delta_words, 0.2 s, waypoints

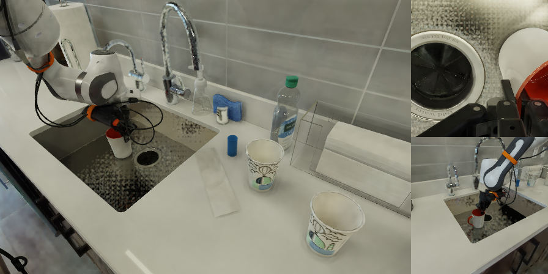R -341 581 749, -6 100 4, -88 -7 47, 6. Camera 498, -3 62 79, 100 5 0

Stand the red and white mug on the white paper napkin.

R right 3 up 46 near 9 tipaway 0 close 6
